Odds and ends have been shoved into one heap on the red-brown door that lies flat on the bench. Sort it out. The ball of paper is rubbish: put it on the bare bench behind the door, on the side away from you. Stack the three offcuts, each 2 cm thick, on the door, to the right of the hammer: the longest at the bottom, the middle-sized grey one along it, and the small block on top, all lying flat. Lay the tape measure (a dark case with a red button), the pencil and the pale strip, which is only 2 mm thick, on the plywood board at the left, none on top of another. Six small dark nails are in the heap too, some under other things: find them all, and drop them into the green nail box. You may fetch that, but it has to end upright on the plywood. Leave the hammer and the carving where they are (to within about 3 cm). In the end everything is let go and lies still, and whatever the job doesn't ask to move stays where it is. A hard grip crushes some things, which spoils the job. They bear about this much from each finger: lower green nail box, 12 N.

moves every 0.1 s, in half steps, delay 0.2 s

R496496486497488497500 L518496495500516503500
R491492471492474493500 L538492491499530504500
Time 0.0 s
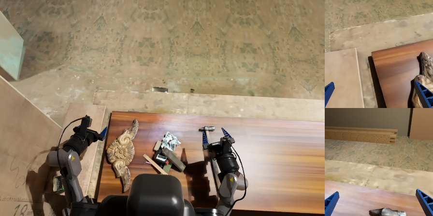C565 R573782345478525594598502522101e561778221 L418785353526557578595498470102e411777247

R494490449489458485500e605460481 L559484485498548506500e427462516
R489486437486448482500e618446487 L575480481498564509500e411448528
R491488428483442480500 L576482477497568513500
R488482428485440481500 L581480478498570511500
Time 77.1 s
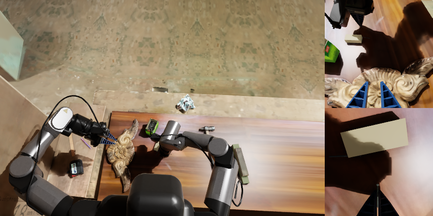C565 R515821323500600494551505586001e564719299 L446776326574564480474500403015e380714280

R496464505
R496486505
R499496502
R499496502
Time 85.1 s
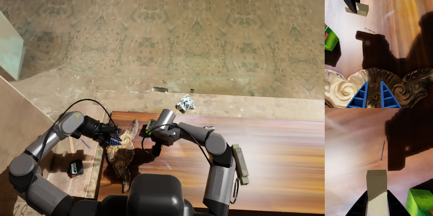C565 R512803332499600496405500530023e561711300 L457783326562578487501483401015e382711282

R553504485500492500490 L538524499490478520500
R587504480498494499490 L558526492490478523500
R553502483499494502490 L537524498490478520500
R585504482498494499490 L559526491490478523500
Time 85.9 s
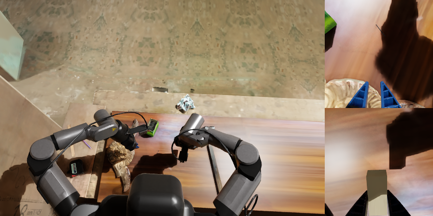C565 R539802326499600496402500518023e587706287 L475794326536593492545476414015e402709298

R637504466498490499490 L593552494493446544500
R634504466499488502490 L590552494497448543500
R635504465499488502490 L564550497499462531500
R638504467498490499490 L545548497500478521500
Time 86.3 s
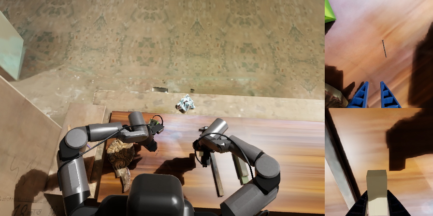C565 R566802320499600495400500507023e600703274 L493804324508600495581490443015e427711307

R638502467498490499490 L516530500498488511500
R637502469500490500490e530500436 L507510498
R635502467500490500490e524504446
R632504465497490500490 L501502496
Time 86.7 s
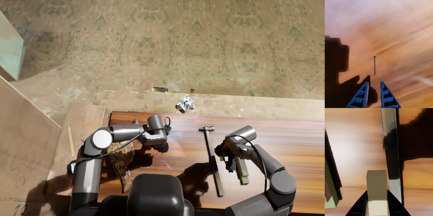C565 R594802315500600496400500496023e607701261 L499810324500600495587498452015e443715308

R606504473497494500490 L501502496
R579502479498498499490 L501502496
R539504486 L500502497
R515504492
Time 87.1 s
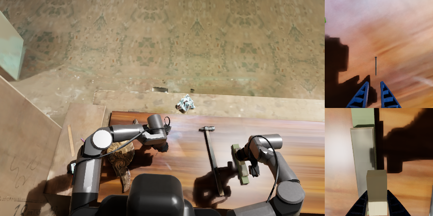C565 R615802310500600495401499489023e610701254 L499810324500600495587498451015e443715308

hold
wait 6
R500520500502498501507 L501522498502502501500
R501540498 L500542497503504500500
R501542493 L498558496
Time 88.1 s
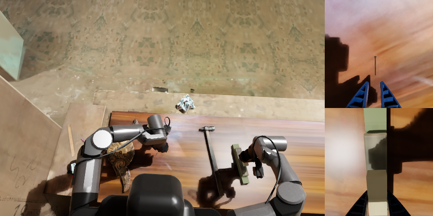C565 R617803309500600496401499489023e610702254 L499812324500600495587498451015e444717308

R500532494 L497560497
R500516497 L498542496
R501506498 L498524499
R501504498500500500514 L500510503500502500495
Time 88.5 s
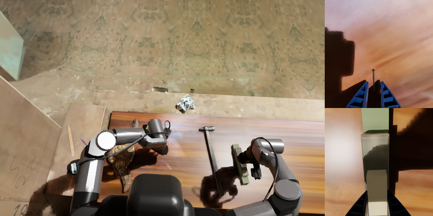C565 R617809309500600495401499489023e610704255 L499822323500600495587498450015e445721307

R501504498500500500513 L499506502500502500495
R501500498500500500508 L499502502500500500495
L497502500500500500495
L497502500500500500495
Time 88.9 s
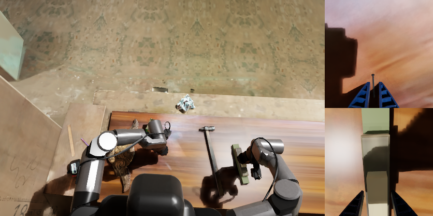C565 R617810308500600495401499489035e610705256 L499823323500600495586498449010e445723307

L497502500502498501495
L496502502
L496502502
L496484502
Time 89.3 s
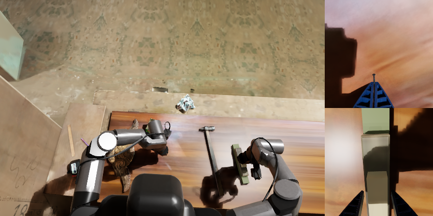C565 R617810308500600495401499489035e610705256 L499823323500600495586498450002e445722307

L496468502
L500450506500500500507
L503446505
L505464507
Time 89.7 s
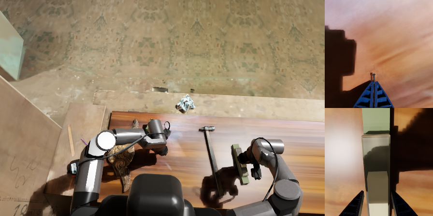C565 R617810308500600495401499489035e610705255 L498818322499600495586498449002e444720308

L505486504
L502496501
L502496501
L502496504
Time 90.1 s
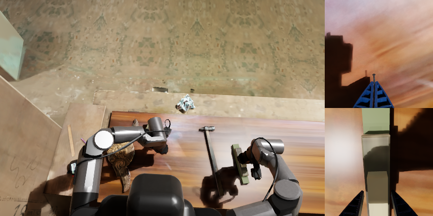C565 R617810308500600495401499489035e610705255 L498814323499600495586498449002e444717308

L502496504
L502496504
hold
hold
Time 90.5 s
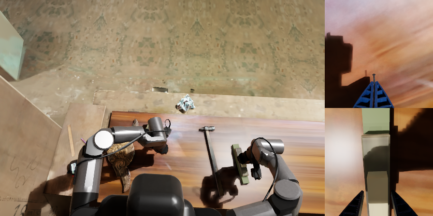C565 R617810308500600495401499489035e610704255 L499814323499600495586498449002e444717308

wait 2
R499470502 L499472504501506498500
R500440503 L498446506503512500500
R482406511 L497444524506538500500
R465390512 L495456536508562499500
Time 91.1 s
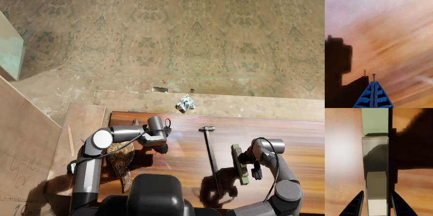C565 R617804308499600495401499488035e610702254 L498809324499600496584499446002e443715308

R457406513 L493474542510566498500
R458430511 L491488543513568498500
R473464506 L490498542511570499500
R492488506 L491500540510570501500
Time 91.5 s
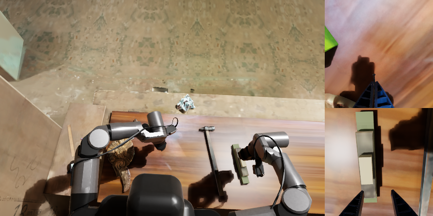C565 R609786309499600495401499489035e610697250 L497802332500600503548503413002e441710308

L490502542510568501500
L490504542510568501500
L490504542510568504500
L490504542512568505500
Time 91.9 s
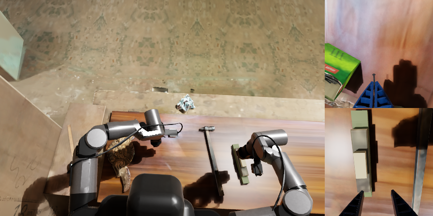C565 R608785310499600495401499488035e610696249 L495802340503599510496511401002e439710308

L488504540513568506500
L486504541512568508500
L488504540513568509500
L487504542515568508500e479518500
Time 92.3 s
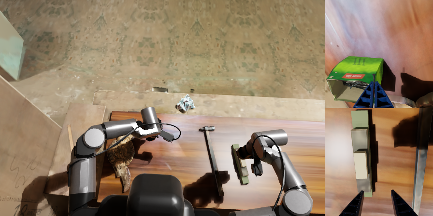C565 R608785310499600495401499489035e610696249 L494802349506598517446518417002e436711308

L487506539513568509500e476522500
L490508536513564509500
L493510529510548506500
L491514519506534505500
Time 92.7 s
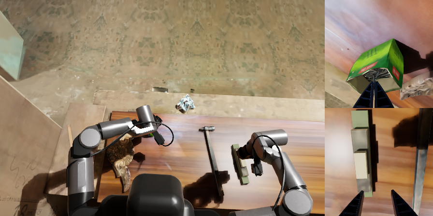C565 R608785310499600495401499489035e610696249 L492802358510597524412520457002e433713308

L495514509503516503500
L496510502
L498508499500500500514
L498508499500500500514
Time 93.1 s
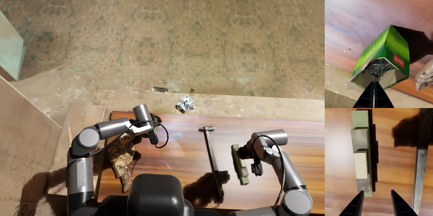C565 R608785310499600495401499489035e610696249 L491803360512596526406519471002e432714308

L498506499500500500509
L498504499
L498504499
L498504499
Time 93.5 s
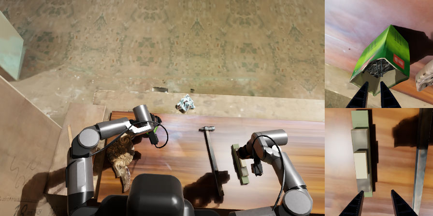C565 R608785310499600495401499489035e610696249 L491804360512596526406519470015e432715308

L498504499
hold
hold
hold
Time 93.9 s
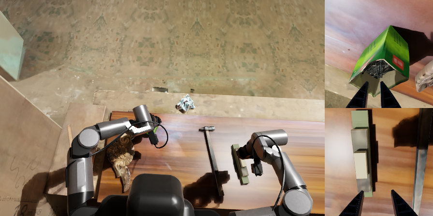C565 R608785310499600495401499489035e610696249 L491804360512596526406519471015e432715308

hold
L500486497499512504540
L498470496498526509540
L500460497498544511538
L498462496498558514519
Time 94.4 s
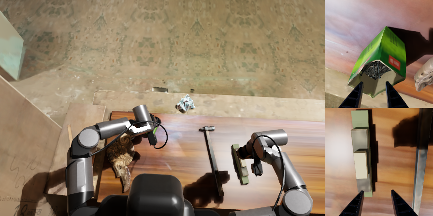C565 R608785310499600495401499489035e610696249 L490802359511597523403515480048e432714308

L497466495497562516508
L500466494495564514500
L501474496496548510500
L503480497499534507500
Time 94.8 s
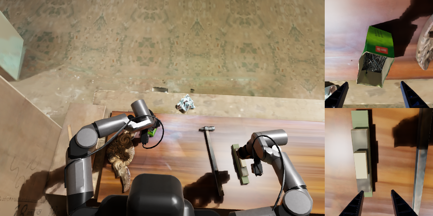C565 R608785310499600495401499489035e610696249 L489796358508598516403504526066e432710308

L505488497500518503500
L506494500
L504496498
L503496500
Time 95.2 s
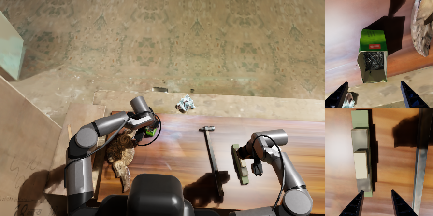C565 R608785310499600495401499489035e610696249 L489794357507599514408501540066e432709308

L503496500
L503496500
hold
hold
hold
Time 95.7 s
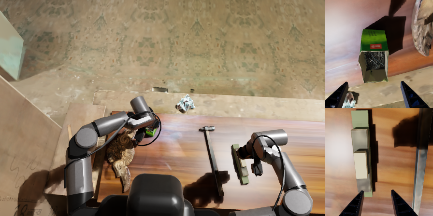C565 R608785310499600495401499489035e610696249 L489794357508599514408501540066e432710308

hold
L502520504
L506542508
L505566507
L505574507
L503572505
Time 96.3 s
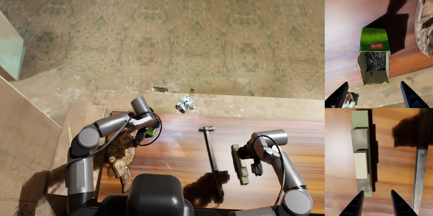C565 R608785310499600495401499489035e610696249 L490800359508599515408502540066e435713308

L505566504
L503550503
L500536500
L500520500497500500495
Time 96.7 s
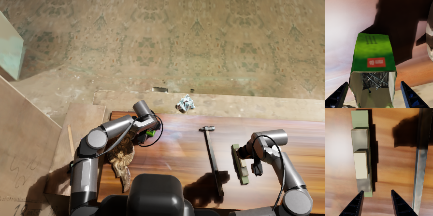C565 R608785310499600495401499489035e610696249 L491812361508599515408502540066e439720308

L500510497497500500495
L503504497500500500494
L501504496500502500494
L498504499500502500494
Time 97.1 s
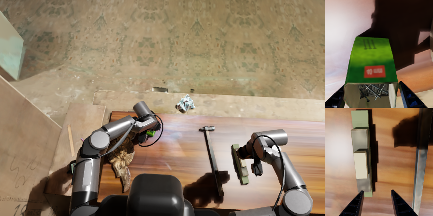C565 R608785310499600495401499489035e610696249 L491814361508599514408502539061e440722308

L497504500500500500494
L498502499500500500494
L500502500500500500494
L499502502500500500494
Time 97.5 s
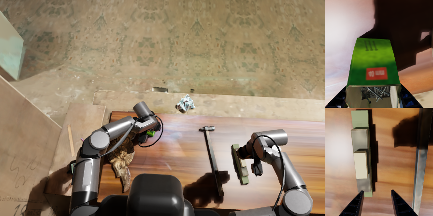C565 R608785310499600495401499489035e610696249 L491814360508599514408502540052e440722308

L500502500500500500494
L501500498500500500495
hold
hold
